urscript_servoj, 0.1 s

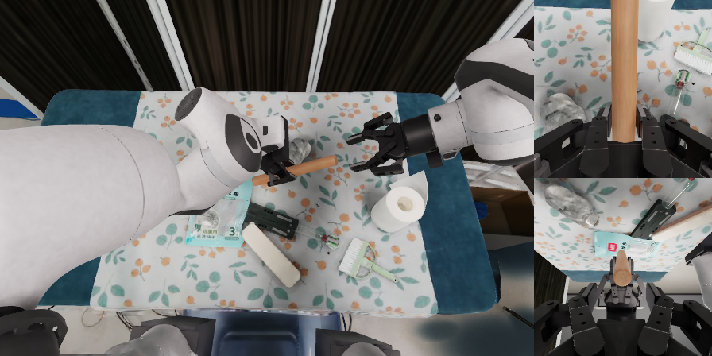R joints 4 2 -17 -131 53 101 0, 466 -173 257, -7 81 -58, -100 -9 0, 55. L joints 5 4 -30 -139 -59 147 66, 454 -34 166, 4 -58 -82, -100 -8 0, 25. Camera 150 -3 831, 39 3 -92, 8 -100 0
servoj([0.0666, 0.0300, -0.3054, -2.2839, 0.9202, 1.7642, 0.0038]) # right
rq_move(89) # right
servoj([0.0847, 0.0764, -0.5187, -2.4285, -1.0364, 2.5580, 1.1474]) # left
rq_move(180) # left

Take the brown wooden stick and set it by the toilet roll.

servoj([0.0726, 0.0491, -0.2921, -2.3008, 0.9567, 1.7761, -0.0200]) # right
rq_move(88) # right
rq_move(254) # left
